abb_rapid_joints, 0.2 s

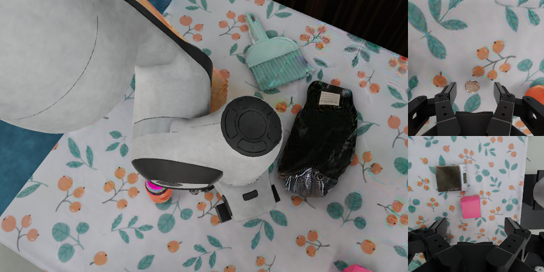R joints -1 -41 -1 -154 1 112 45, 321 -254 299, -2 3 -100, -100 3 3, 85. L joints 11 15 -30 -149 46 158 24, 394 94 30, 8 12 -99, -77 63 2, 55. Camera 171 -4 779, 35 21 -91, 50 -87 -1
T_ROB_R: MoveAbsJ [-0.6,-41.4,-0.8,-154.4,0.8,111.5,45.2], vmax, fine, tool0;
T_ROB_R: g_MoveTo 85.0;
T_ROB_L: MoveAbsJ [11.1,15.0,-29.6,-148.8,45.7,158.2,23.6], vmax, fine, tool0;
T_ROB_L: g_MoveTo 54.7;

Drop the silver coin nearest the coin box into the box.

T_ROB_L: MoveAbsJ [20.5,18.5,-35.9,-148.8,33.8,160.8,40.7], vmax, fine, tool0;
T_ROB_L: g_MoveTo 54.6;
